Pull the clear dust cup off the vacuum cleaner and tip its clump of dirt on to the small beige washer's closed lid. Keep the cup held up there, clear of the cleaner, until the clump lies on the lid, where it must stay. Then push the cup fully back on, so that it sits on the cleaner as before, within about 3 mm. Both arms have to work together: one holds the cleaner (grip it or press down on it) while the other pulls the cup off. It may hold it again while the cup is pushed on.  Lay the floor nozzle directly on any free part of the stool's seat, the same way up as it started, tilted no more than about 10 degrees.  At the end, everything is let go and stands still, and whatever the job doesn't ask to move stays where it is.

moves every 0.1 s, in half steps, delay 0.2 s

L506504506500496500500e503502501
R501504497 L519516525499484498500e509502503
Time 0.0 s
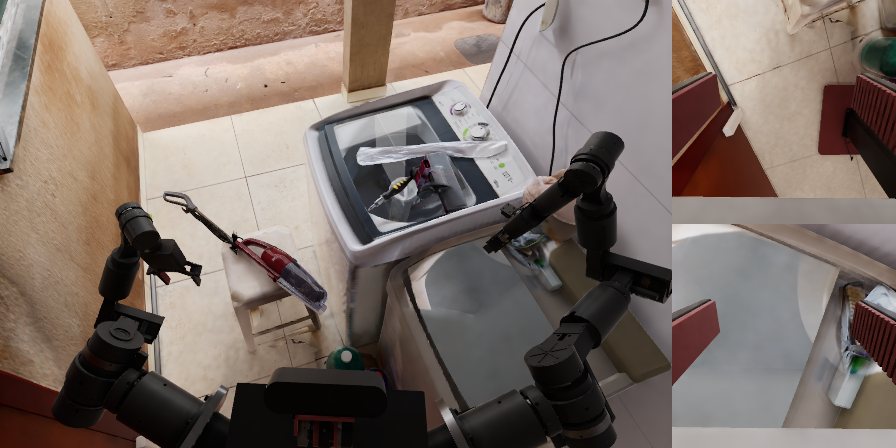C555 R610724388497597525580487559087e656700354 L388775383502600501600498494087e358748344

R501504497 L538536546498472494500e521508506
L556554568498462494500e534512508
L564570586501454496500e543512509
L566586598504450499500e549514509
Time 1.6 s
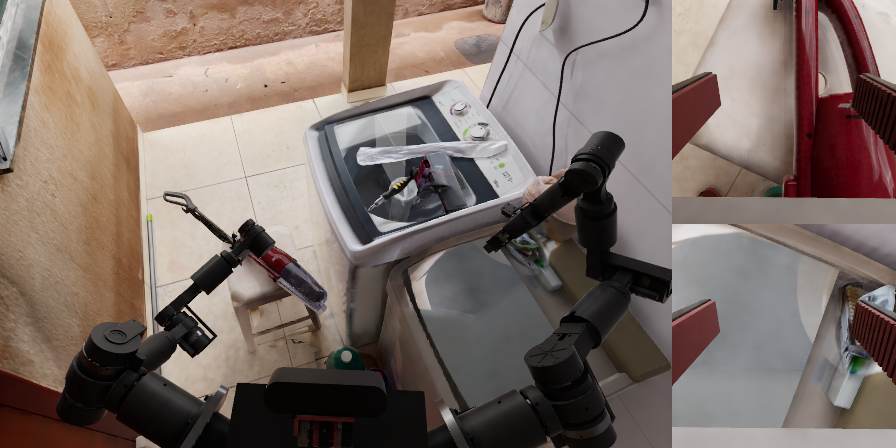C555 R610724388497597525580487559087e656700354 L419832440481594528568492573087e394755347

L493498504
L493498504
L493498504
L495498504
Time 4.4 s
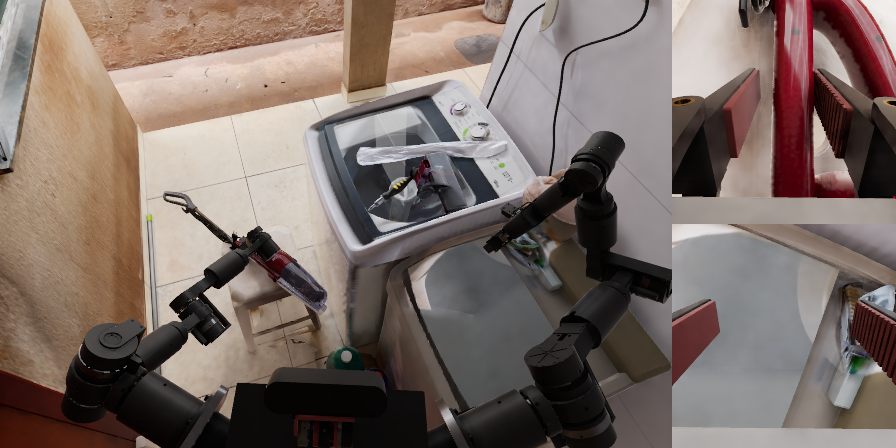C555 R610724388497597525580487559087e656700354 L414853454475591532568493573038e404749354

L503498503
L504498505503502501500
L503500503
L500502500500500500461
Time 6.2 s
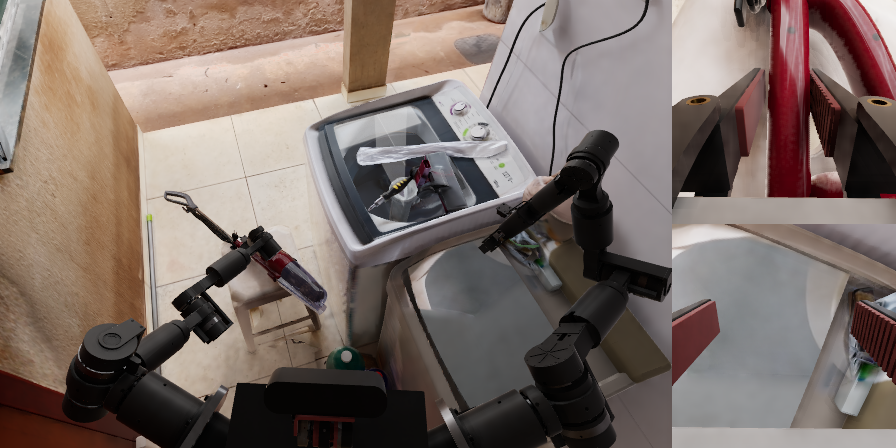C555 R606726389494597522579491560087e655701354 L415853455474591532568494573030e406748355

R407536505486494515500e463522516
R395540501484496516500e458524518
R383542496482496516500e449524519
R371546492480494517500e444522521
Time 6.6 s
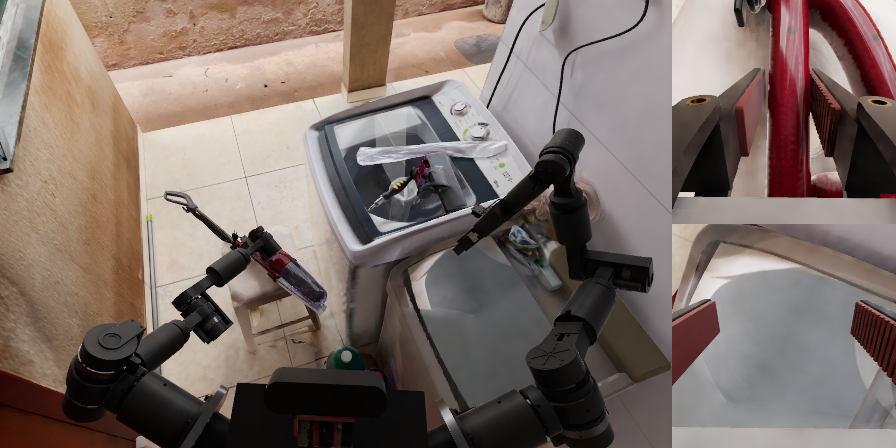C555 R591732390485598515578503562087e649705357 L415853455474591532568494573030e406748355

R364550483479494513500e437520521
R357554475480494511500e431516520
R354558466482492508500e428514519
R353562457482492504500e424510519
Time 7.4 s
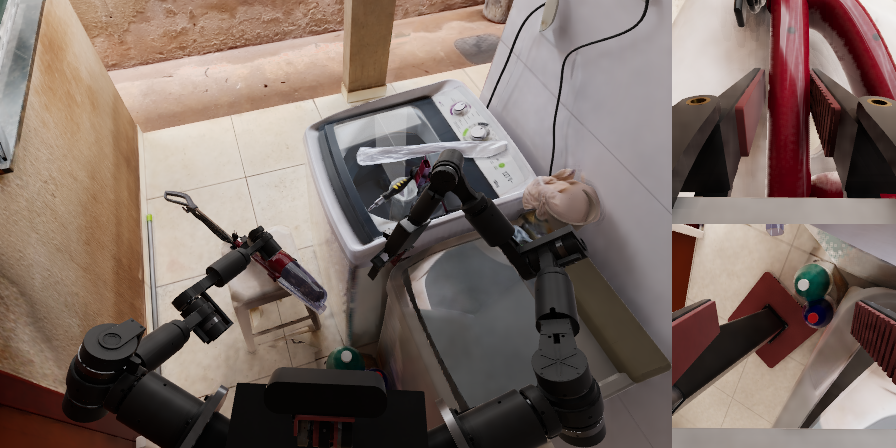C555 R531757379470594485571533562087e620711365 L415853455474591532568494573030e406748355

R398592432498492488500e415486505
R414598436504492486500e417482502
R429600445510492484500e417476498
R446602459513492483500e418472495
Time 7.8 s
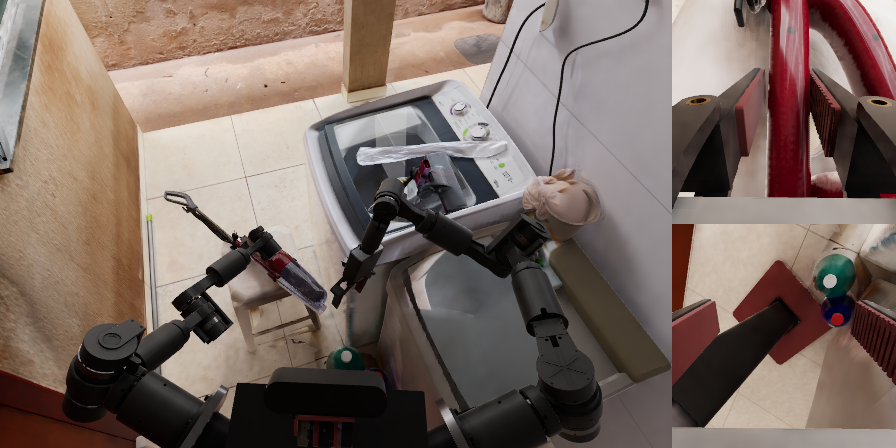C555 R510773368476595480571531563087e605710367 L415853455474591532568494573030e406748355

R462600474518492484500e422470492
R473594490522492484500e425468489
R482584510527492487500e428464486
R488574527530490488500e432464484
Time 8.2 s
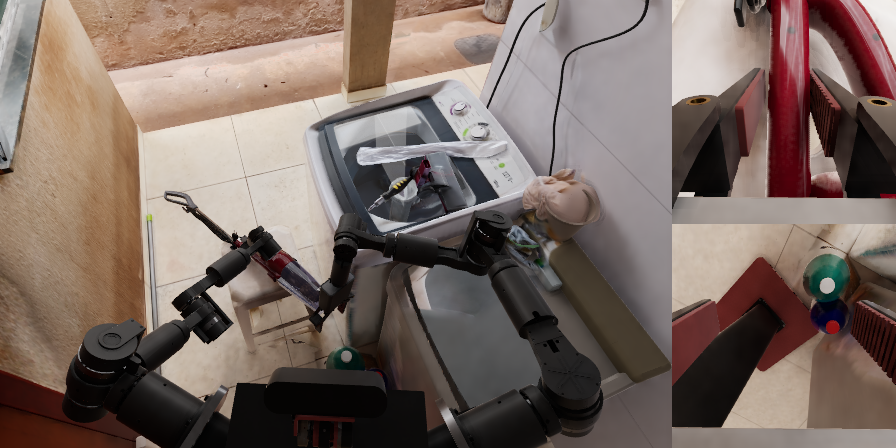C555 R497797359489599490571514569087e586704365 L415853455474591532568494573030e406748355

R495564542530490488500e435466481
R494552552530490490500e439466480
R493536563530490494500e447466479
R493524568530490494500e453468480
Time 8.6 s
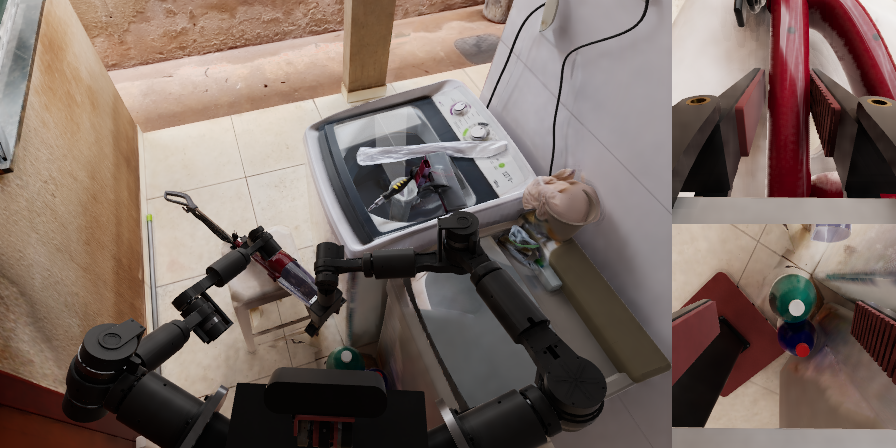C555 R494812366498599511567494574087e573697362 L415853455474591532568494573030e406748355

R493514568528490495500e455470479
R490504564525490498500e465474482
R489498556521490499500e472478484
R490496547516492499500e477484487
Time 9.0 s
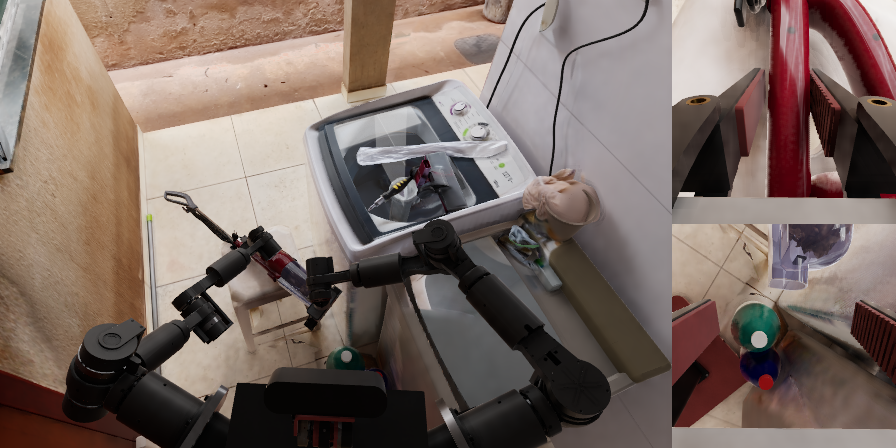C555 R493816378499596529562478575087e564691358 L415853455474591532568494573030e406748355

R492494534512496498500e482488489
R494496519508498499500e489494493
R498498507e497496497
hold
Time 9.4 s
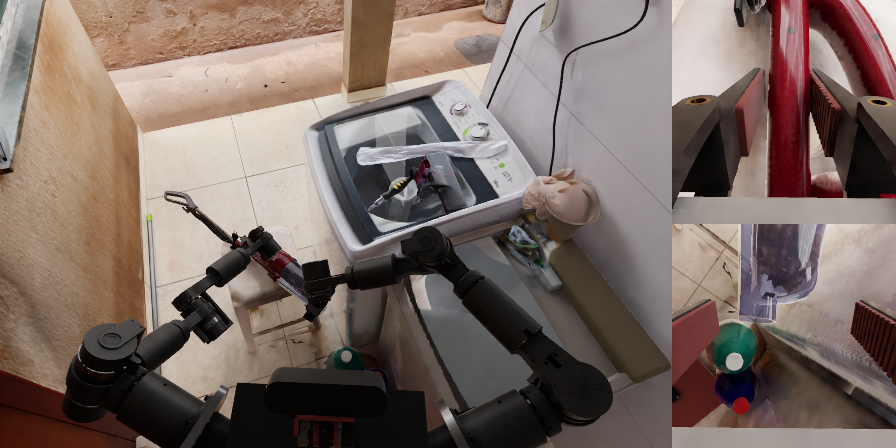C555 R491815388498591541558468575087e559687355 L415853455474591532568494573030e406748355

hold
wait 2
R500512500
R502524499
R504530499
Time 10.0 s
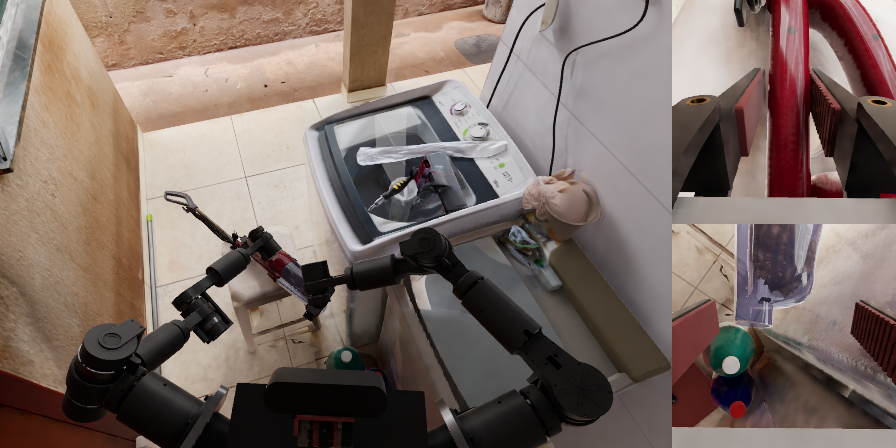C555 R491815389498591542558467575087e558687355 L415853455474591532568494573030e406748355

R502530499
R502524499e509532503
R503522497e512534504
R503528497
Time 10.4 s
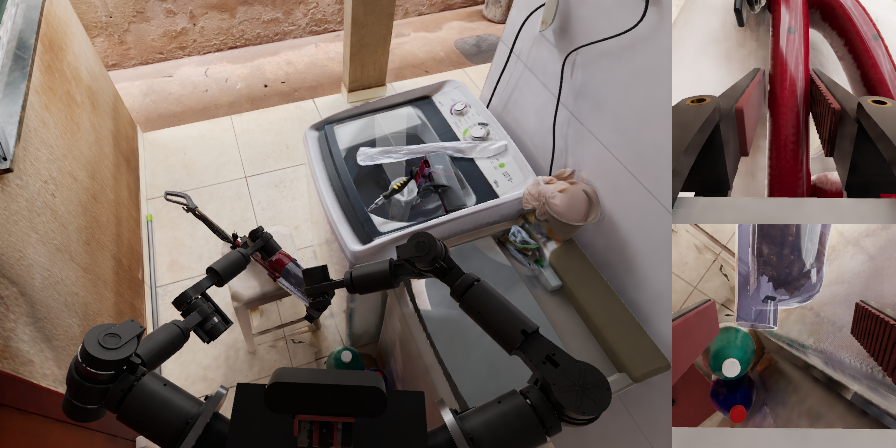C555 R491821389498591542558467575087e558691355 L415853455474591532568494573030e406748355

R504530499498502501500
R504528501
R502522499
R501520502
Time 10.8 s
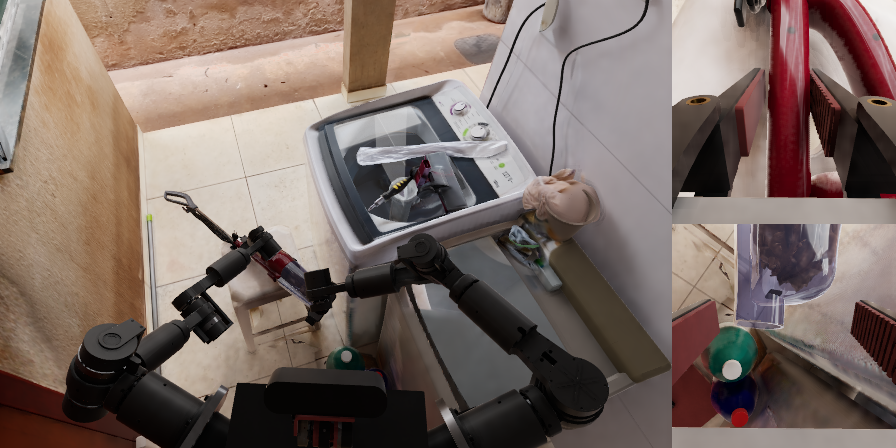C555 R492826389498591542559467574087e559697355 L415853455474591532568494573030e406748355

R501520508e508532499
R499518509e510534499
R499518504
R502516506
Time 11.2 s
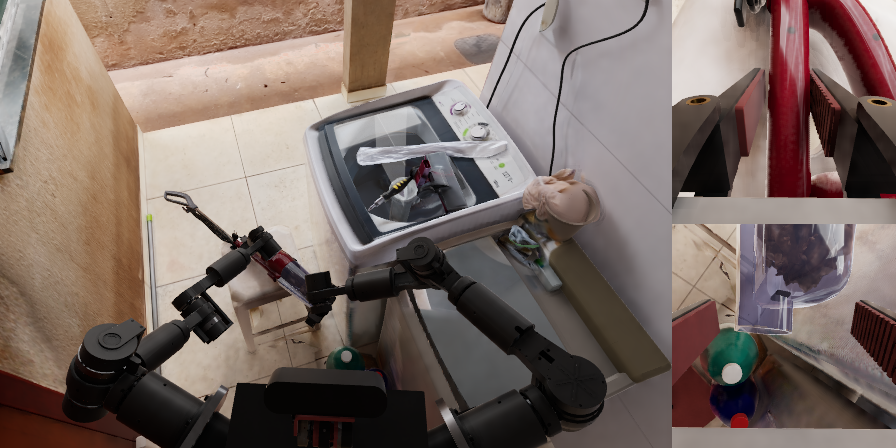C555 R491830389498591542558467575087e559701354 L415853455474591532568494573030e406748355

R500514506
R500512506
R499510504
R499510504e508524499
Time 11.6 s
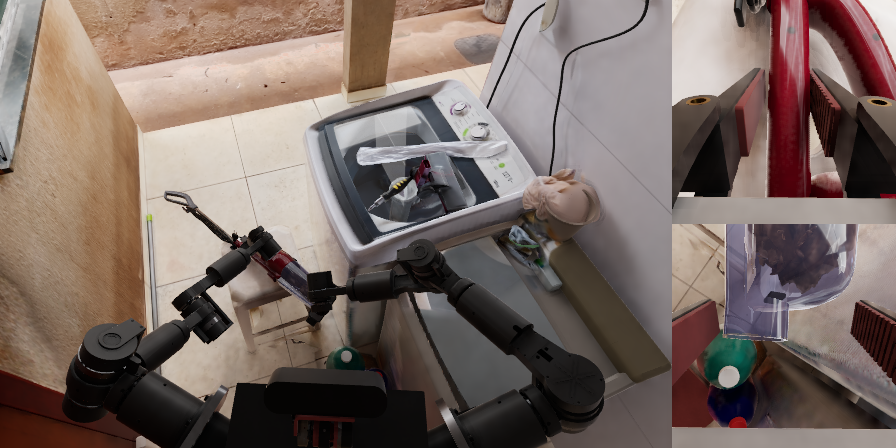C555 R492833391498591542559467574087e560705354 L415853455474591532568494573030e406748355

R499508504e511524501
R499508503
R500504506
R497502505
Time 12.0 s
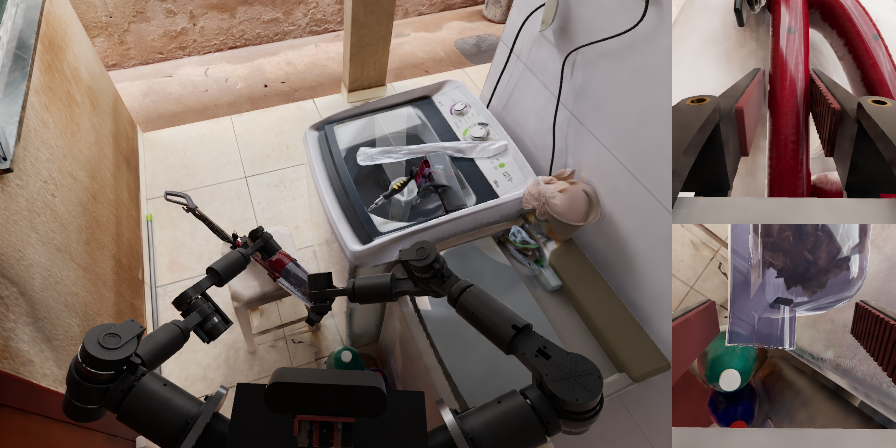C555 R491835392498591542558467574087e560709353 L415853455474591532568494573030e406748355

R497502505
R497502505
R497502503e506516498
R497502503e508518499
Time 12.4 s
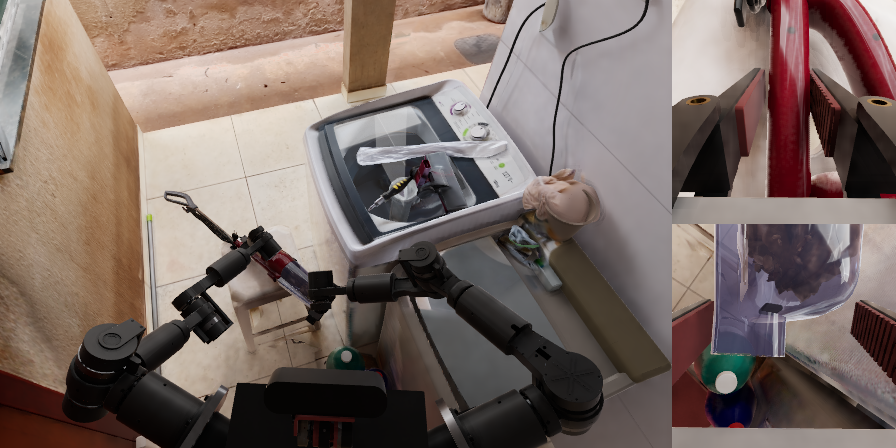C555 R491836393498591542559467574087e560709353 L415853455474591532568494573030e406748355

R496504501
R499502504
R499502504
R497502503
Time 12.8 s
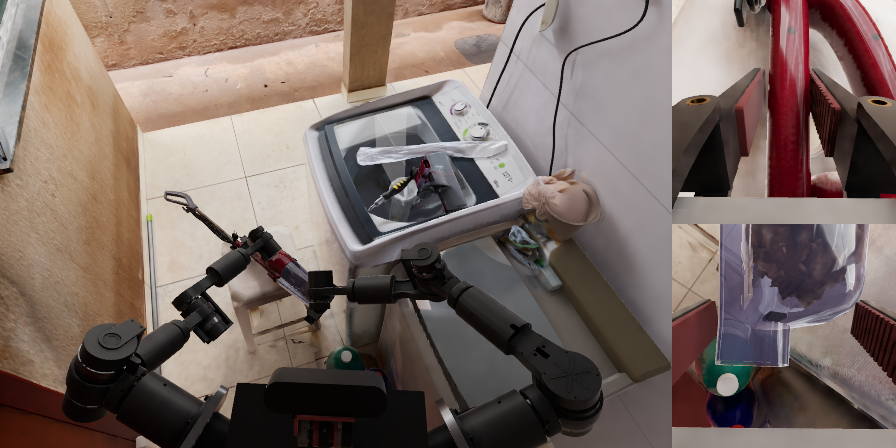C555 R490836394498591542559467574087e561712352 L415853455474591532568494573030e406748355

R497502503
R497502503e506514498
R499502504e508516498
R499502503
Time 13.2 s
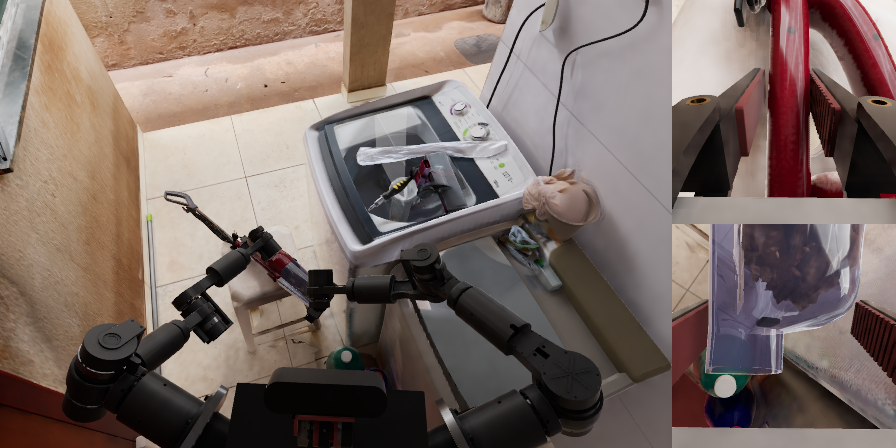C555 R490837395498591542558467574087e560712352 L415853455474591532568494573030e406748355

hold
hold
hold
hold
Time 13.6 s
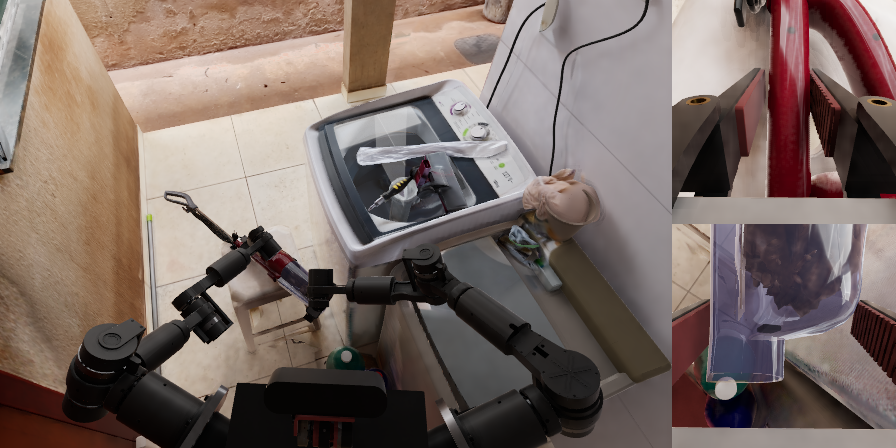C555 R489837395498591542559467574087e561714351 L415853455474591532569494573030e406748355

R501502502
R501504502
R501504502
R499504503
R498504501
R500502500500500500460
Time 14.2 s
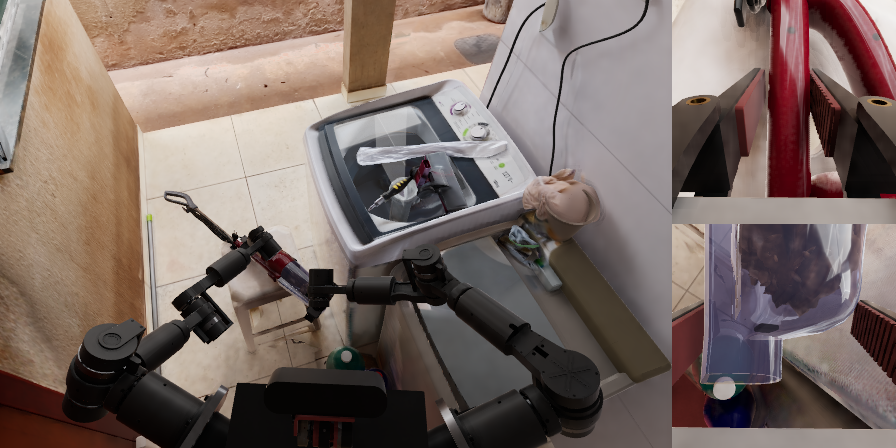C555 R490837396498591542559467574087e561715351 L415853455474591532568494573030e406748355

R500500500500498500460e506510500
R500500500500500500460e506510500
R500502500500500500460
R500500500500500500460
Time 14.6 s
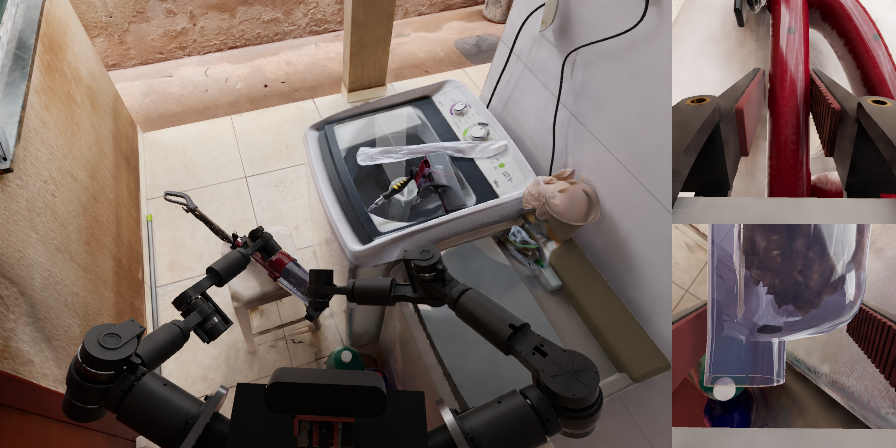C555 R490838396498591542559467574083e561716351 L415853455474591532568493573030e406748355

hold
hold
hold
hold
hold
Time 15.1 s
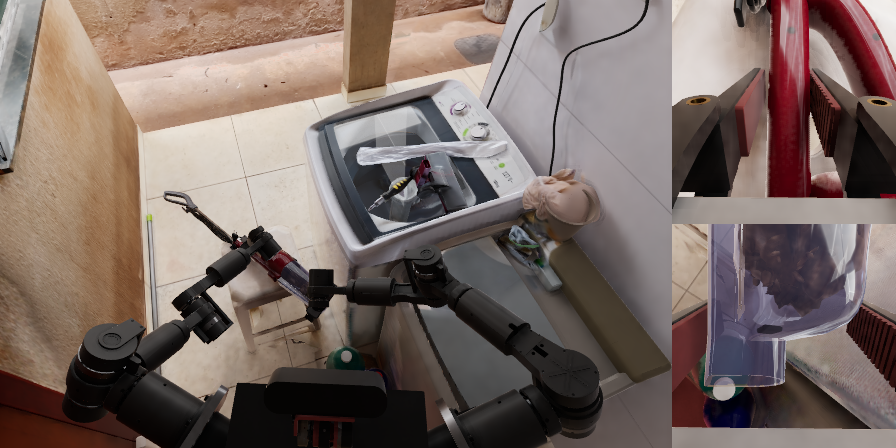C555 R490838396498591542558467574083e561716351 L415853455474591532568493573030e406748355

R508496493
R516492484
R516494484
R516502484505500503490
R515510482509502508490
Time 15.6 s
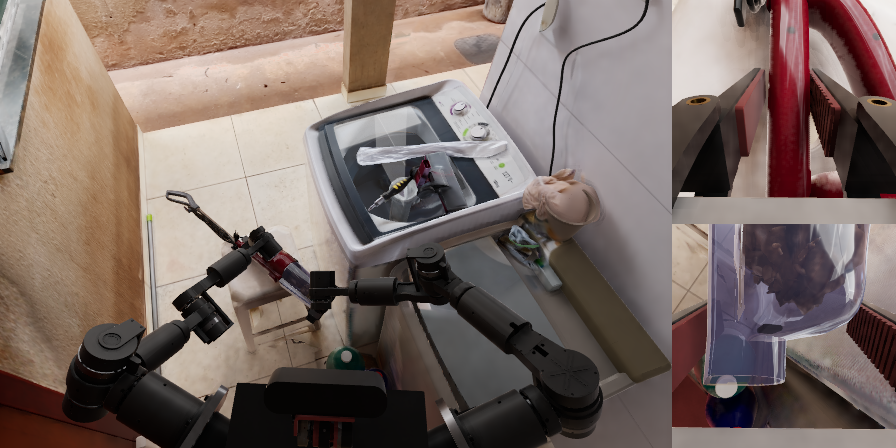C555 R491837394498591542559467574083e564716352 L416853454475591532569494572030e406748354

R515512480509500508490
R513512483508500506490
R513512483508500506490e526524502
R515512480509500508490e528528501
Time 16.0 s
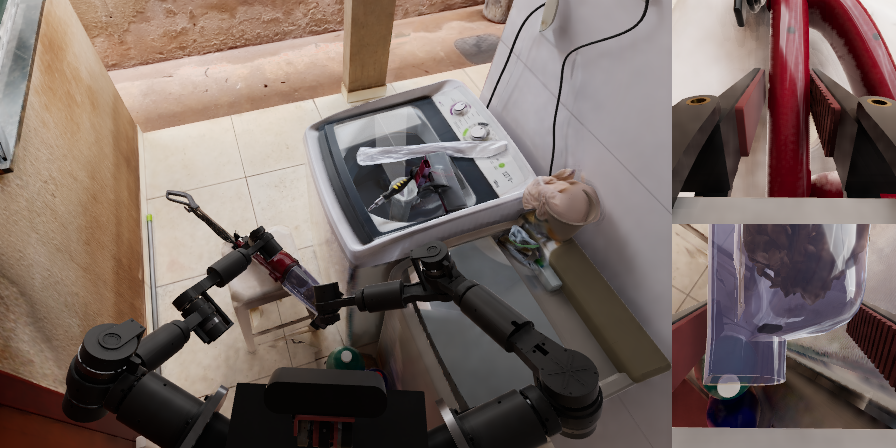C555 R494839390495589546562467571083e567716354 L416853454475591532569493572030e406748354

R516512478509502510490
R516512478509502510490
R511508488506500504490
R512502486505500503490
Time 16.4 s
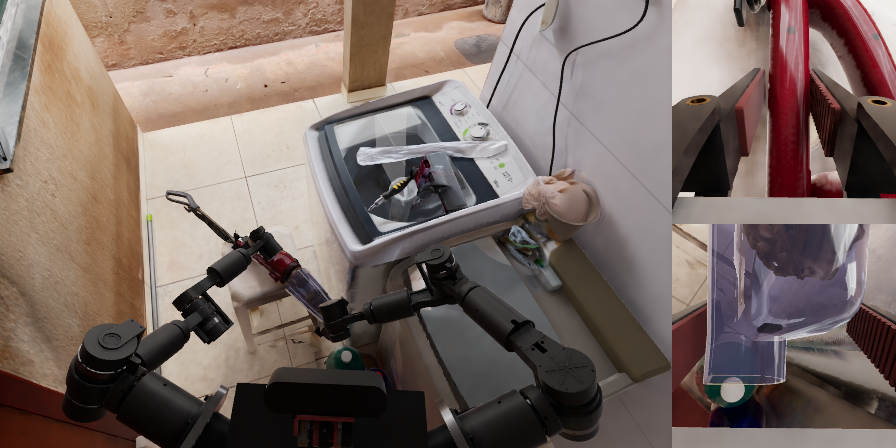C555 R497841386489585552566466568083e572721355 L416853454475591532569493572030e406748354

R515498482506502504490
R515498476506500504490
R516496478506502504490
R516498478505502503490e517522494
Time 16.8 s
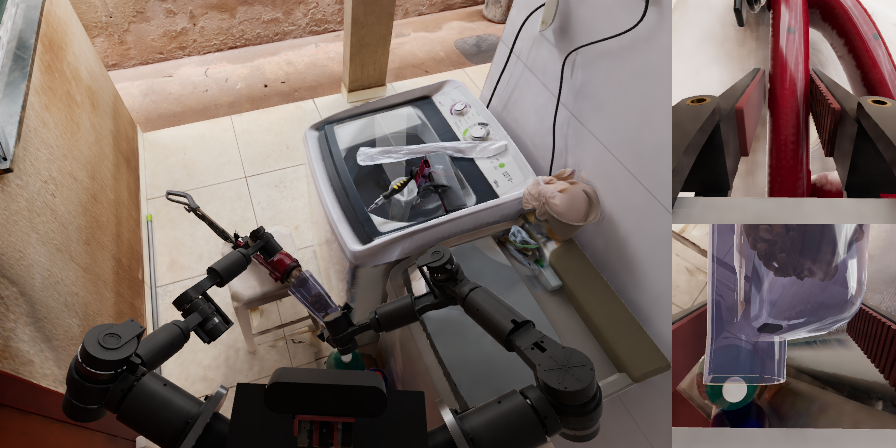C555 R499842383487582556567466566083e574722355 L416853454475591532569493572030e406748354

R511498484503502503490e517522494
R500452487506504511490
R489404491511504515490
R487386494508502516490
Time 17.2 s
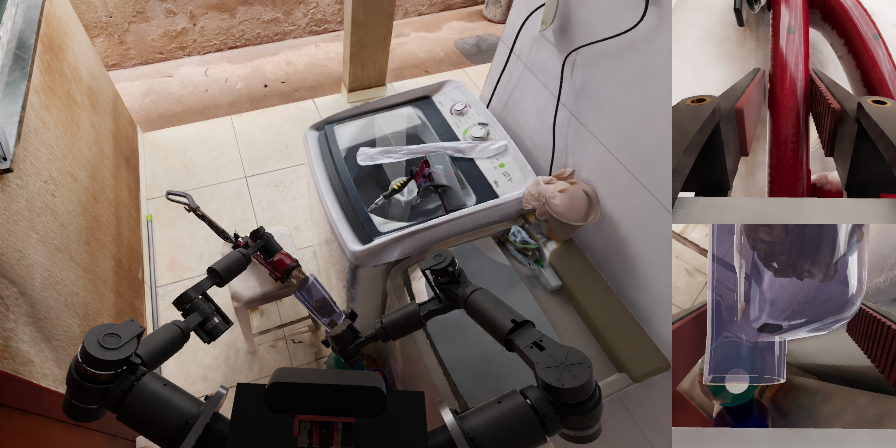C555 R503840378486580559570466563083e577725355 L416853454475591532569493572030e406748354

R492384494502502514490
R497384497498502513490
R496384495494500513490
R501382497492500513490
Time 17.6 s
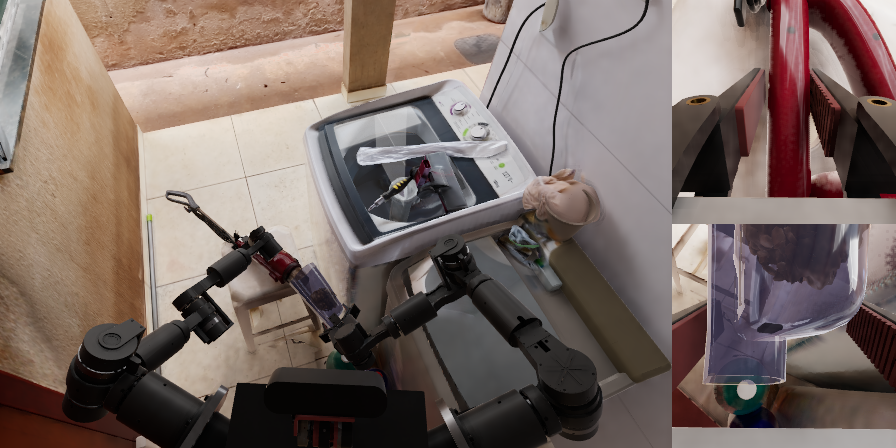C555 R501818376479576562575472560083e581715360 L416853454475591532569493572030e406748354

R501382497492500513490
R504382499493502511490
R504382499493504511490e528406516
R506382498494506508490e518402511
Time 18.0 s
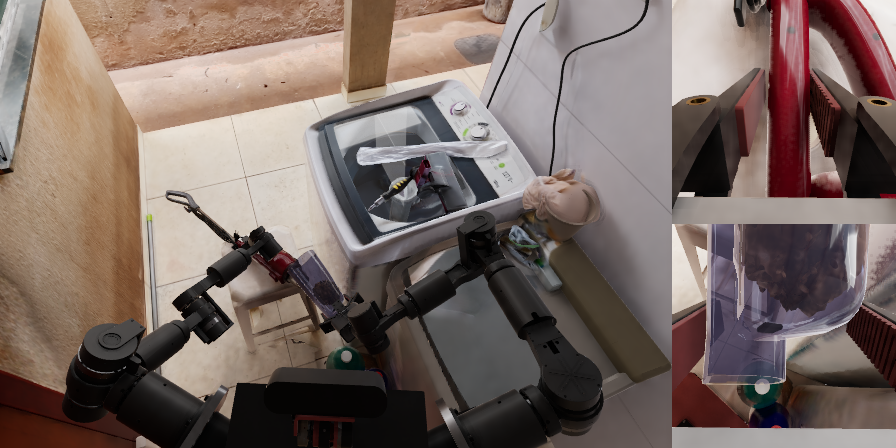C555 R501797374472577557577482561083e588703366 L416853454475591532569493572030e406748354

R509380501497508505490
R509380501499514504490
R511382501499518503490
R512384498500520500490e474410485
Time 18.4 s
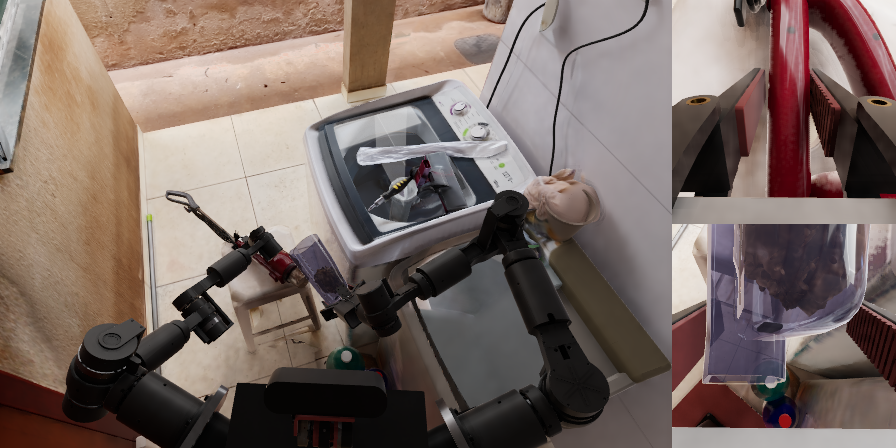C555 R503770373472578555581489557082e592683368 L416853454475591532569493572030e406748354

R516384499503524497490e465404478
R520382502506528494490
R519384500506532492490
R510434499503518495490
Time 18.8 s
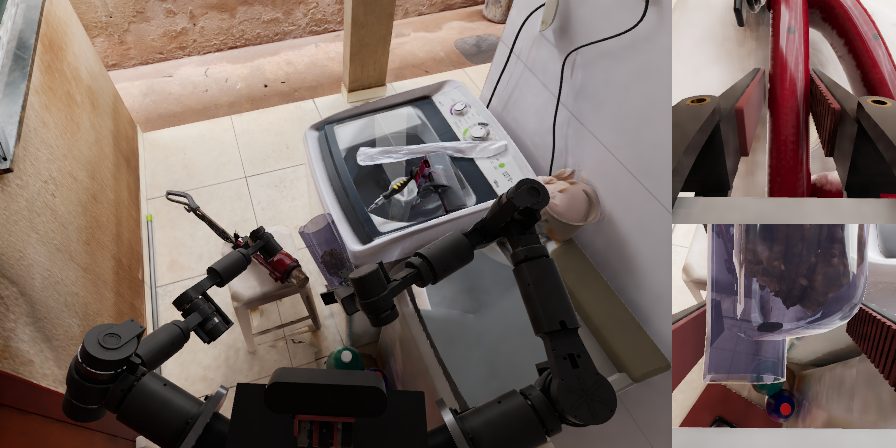C555 R507746373483578560590488542082e588667365 L416853454475591532569493572030e406748354

R499480498
hold
hold
hold
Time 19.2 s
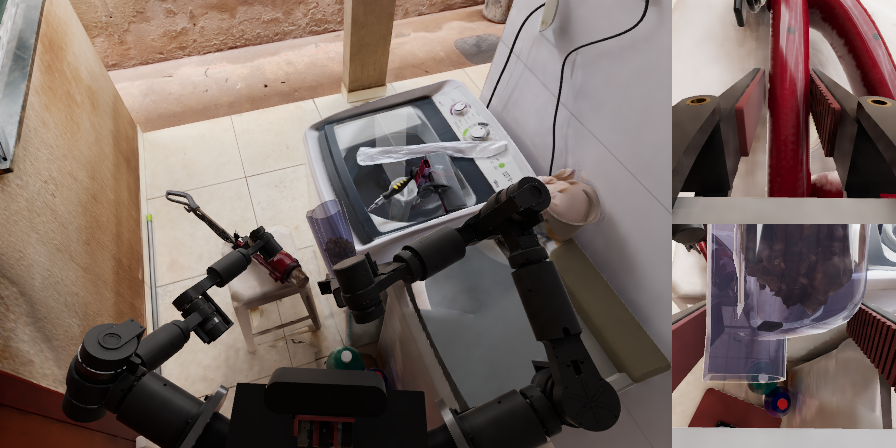C555 R509734372491578562594485532082e581660361 L416853454475591532569493572030e406748354

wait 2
R513500500500516500490
R526498502500532500490
R527498500500534500490
R527500500500534500490
R527500500499536498490
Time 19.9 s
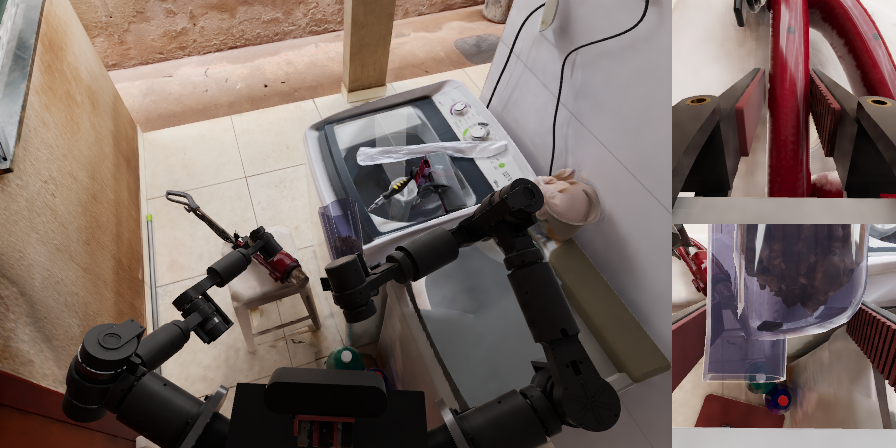C555 R513734373501578563598486516082e578660360 L416853454475591532569493572030e406748354

R527500500499536498490
R527500500497534499490
R529500499498536501490
R529500499500536500490
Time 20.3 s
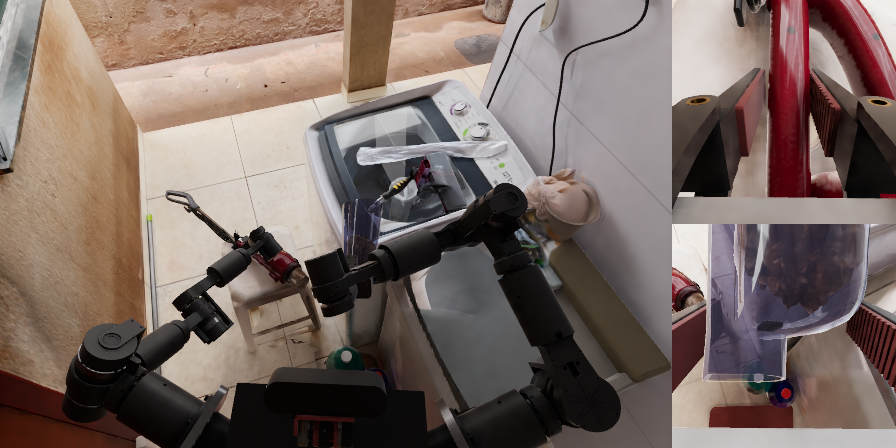C555 R518734373516578561599486493082e572661358 L416853454475591532569493572030e406748354

R527500500497534499490
R527500498498536501490
R528502497498536501490
R528504495498536501490
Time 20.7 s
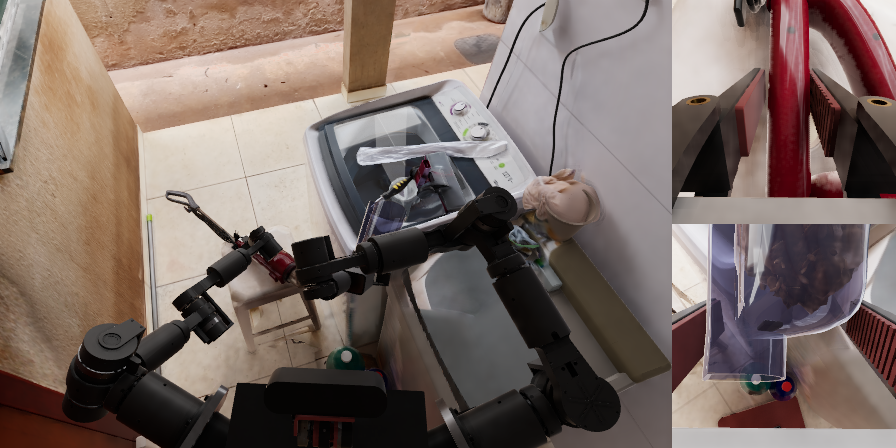C555 R525733373533578553592486464082e568663357 L416853454475591532569493572030e406748354

R527504493499536503490
R527506491497536505490e504498501
R527506491497536505490e509496503
R527506491497534505490
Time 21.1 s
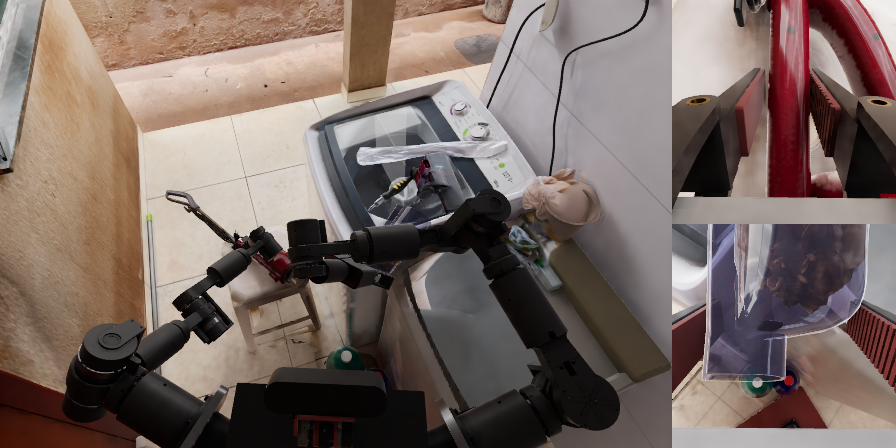C555 R530734373543579543581487443082e566665357 L416853454475591532569493572030e406748354

R527506491497534505490
R527508491497536505490
R526506489497536505490
R526506489496534506490
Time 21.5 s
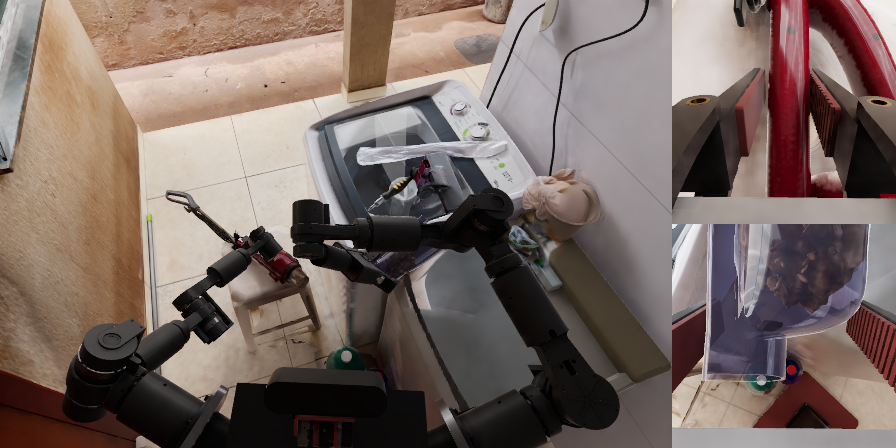C555 R536736370550582528561490421082e569666358 L416853454475591532569493572030e406748354

R527506491496534508490e529494512
R525500494496534512490e545488515
R526494496494532515490
R523488499494528521490
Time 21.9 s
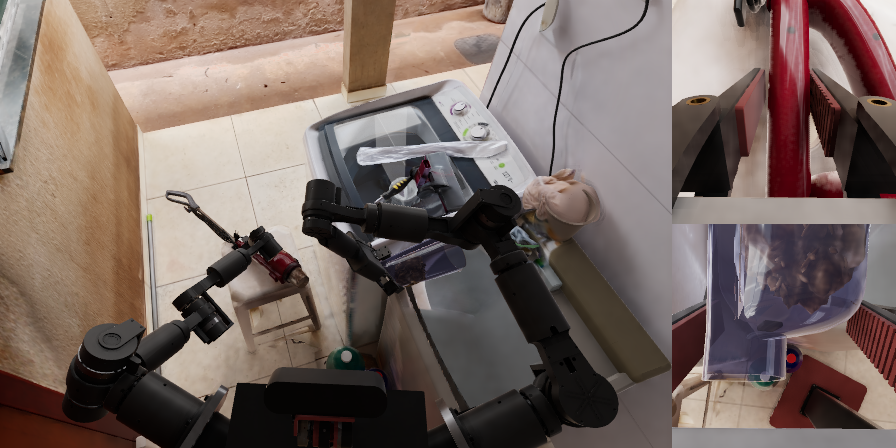C555 R541737368550586512538491408082e574668361 L416853454475591532569493572030e406748354

R521482501494524525490
R522480503494524525490
R521480501494526525490
R523472501493514530490e604478504
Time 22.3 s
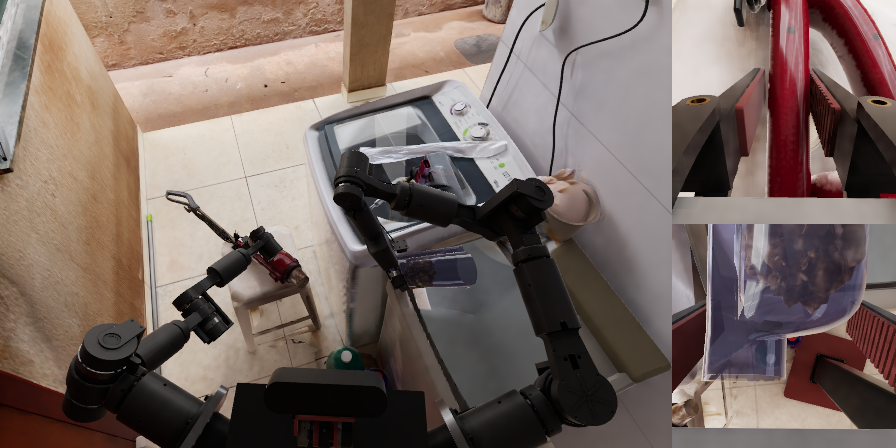C555 R546734368538593500520492402082e589666365 L416853454475591532569493572030e406748354

R525464505494502533490e614472496
R527460504497502530490
R525462505499502528490
R527464506497500528490
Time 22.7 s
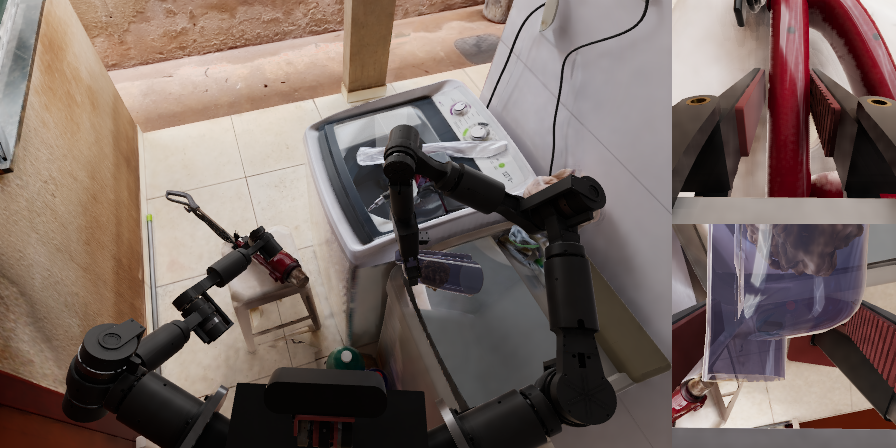C555 R550728368516598493513491401082e610663366 L416853454475591532569493572030e406748354

R528464503497500528490
R528468503498502526490e596484464
R527472504497502524490e588482461
R527476504499502521490
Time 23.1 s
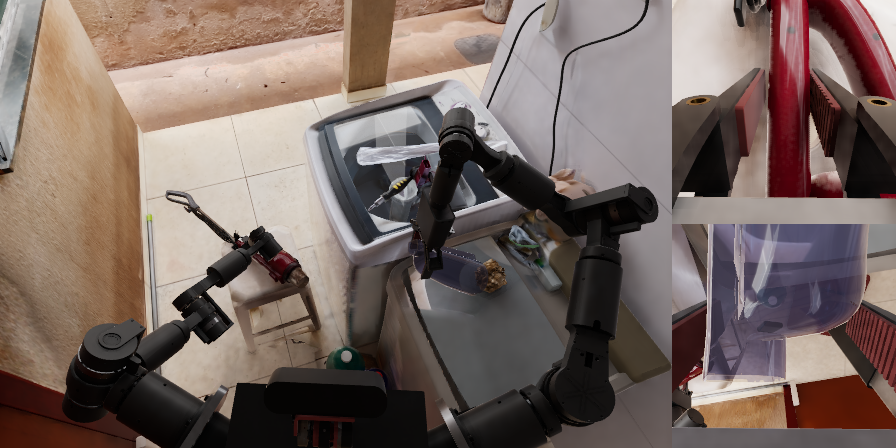C555 R555720369496599491516492402082e629662362 L416853454475591532569493572030e406748354

R524478503498502520490
R515488501499502509490
R506498500
hold
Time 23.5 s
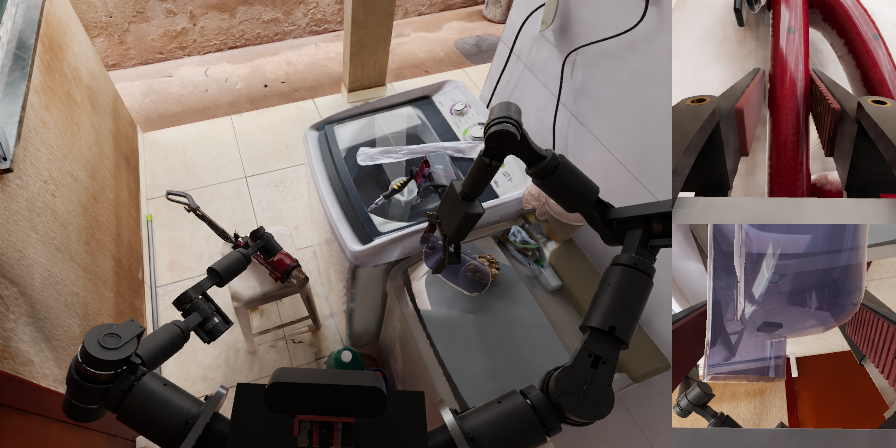C555 R560715370482598490517493402082e644660355 L416853454475591532569493572030e406748354

hold
hold
hold
hold
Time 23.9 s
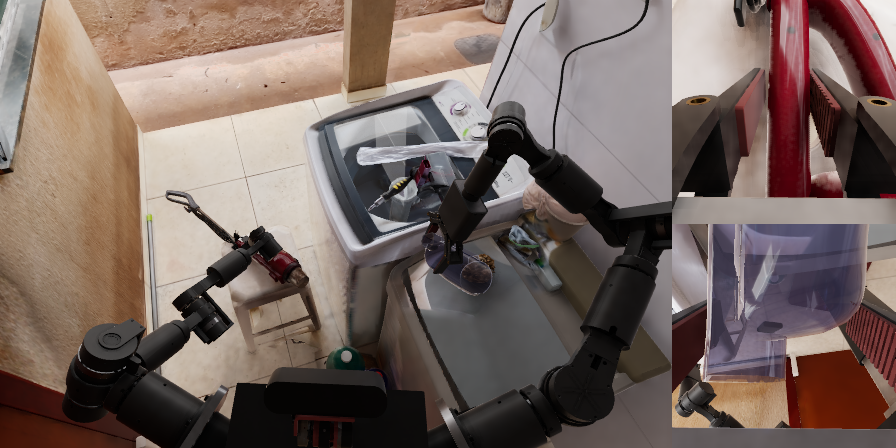C555 R561715370481598490517493402082e645660354 L416853454475591532569493572030e406748354

hold
R481494487503490503490e490496503
R435478450513460506490e464482512
R389462398524422509490e425460520
R372458346534396508490e394438518
